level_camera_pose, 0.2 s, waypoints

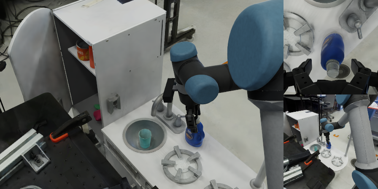R 184 804 690, 24 97 -7, 25 1 97, 74. Camera 914, 0 70 71, 100 0 0
R546701422524597493525501597074

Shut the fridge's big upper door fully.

R545693423523597494525500597074
